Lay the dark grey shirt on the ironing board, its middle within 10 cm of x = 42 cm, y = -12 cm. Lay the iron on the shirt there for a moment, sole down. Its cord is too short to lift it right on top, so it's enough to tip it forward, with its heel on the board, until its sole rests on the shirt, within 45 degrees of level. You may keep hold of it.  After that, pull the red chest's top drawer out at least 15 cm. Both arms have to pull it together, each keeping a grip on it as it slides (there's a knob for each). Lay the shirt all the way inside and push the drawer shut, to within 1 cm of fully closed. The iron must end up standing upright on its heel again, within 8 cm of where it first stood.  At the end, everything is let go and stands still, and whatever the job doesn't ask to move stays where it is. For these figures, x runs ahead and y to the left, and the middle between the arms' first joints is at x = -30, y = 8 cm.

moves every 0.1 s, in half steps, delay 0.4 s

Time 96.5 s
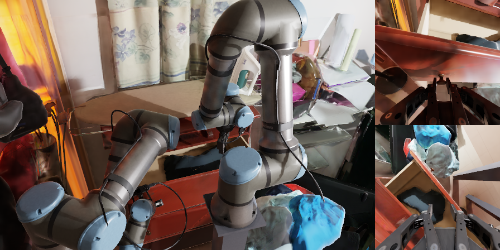C537 R539719504500600500466500406053 L456768465498576565592477530029

L473498574
L473500574
L473500574
L476500571
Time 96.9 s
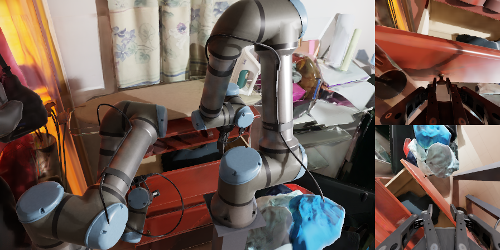C537 R539719504500600500466500406053 L452768479497576565592477531029

L477500565
L481500555
L482500550
L486500538
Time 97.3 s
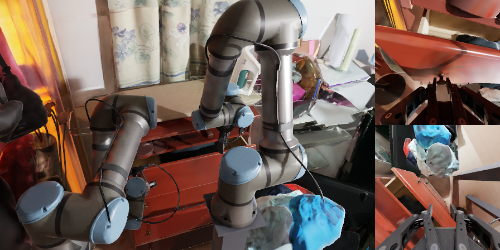C537 R539719504500600500466500406053 L447768492497576565592477531029

L488500532
L492500521
L495500513
L497500506
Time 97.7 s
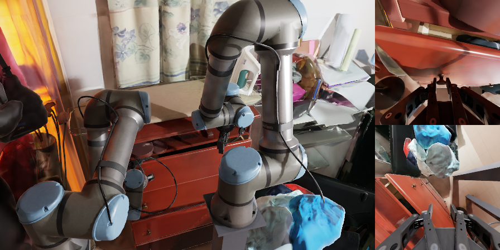C537 R539719504500600500466500406053 L444768503497576565592477531029

hold
hold
hold
L500500502500500500536
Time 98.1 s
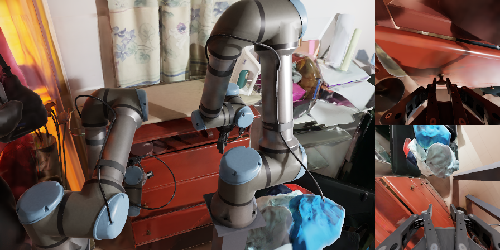C537 R539719504500600500466500406053 L443768505497576565592477531029

L500500502500500500536
L500500502500500500536
L500500502500500500529
L500500502500500500516
hold
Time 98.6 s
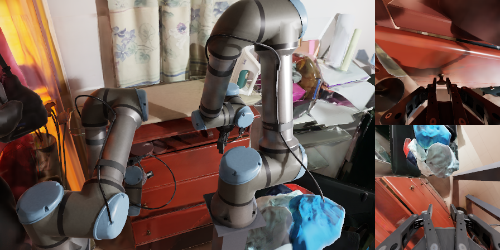C537 R539719504500600500466500406053 L443768505497576565592477531032

hold
hold
hold
hold
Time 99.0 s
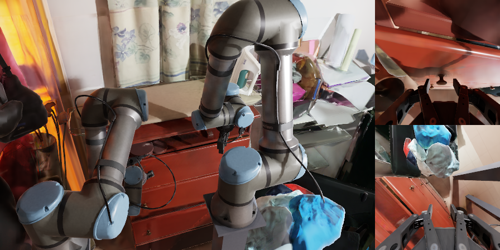C537 R539719504500600500466500406053 L443768506497576565592477531065

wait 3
L499490494
L501482486
L500460467
L503448454
L504444450
L504450456
L501466472
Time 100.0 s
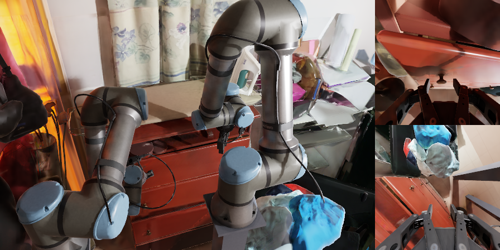C537 R539719504500600500466500406053 L443766504497576565592477531065

L501478482
L502492492
L501496496
hold
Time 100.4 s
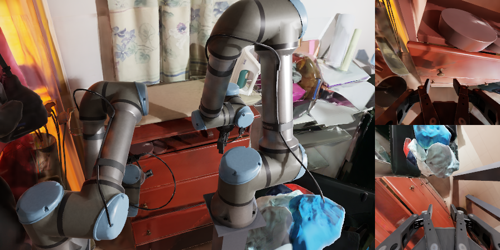C537 R539719504500600500466500406053 L443757496497576565592477531065

hold
hold
hold
hold
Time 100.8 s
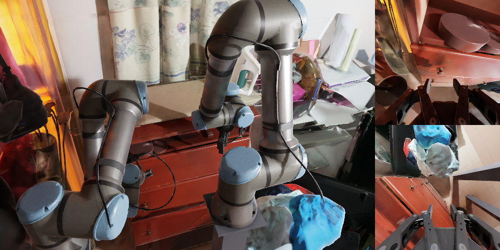C537 R539719504500600500466500406053 L443755495497576565592477531065

hold
hold
hold
hold
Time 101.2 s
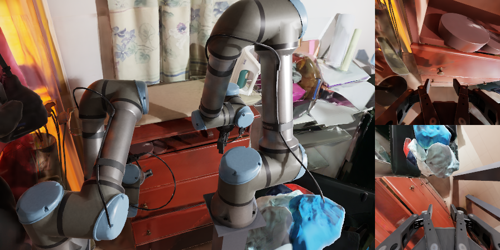C537 R539719504500600500466500406053 L443755495497576565592477531065

hold
hold
hold
hold
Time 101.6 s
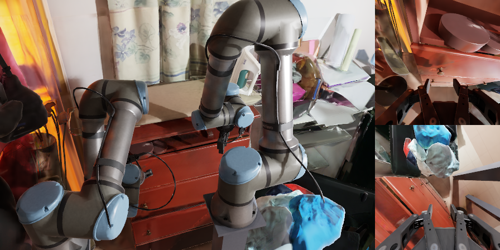C537 R539719504500600500466500406053 L443755495497576565592477531065

done
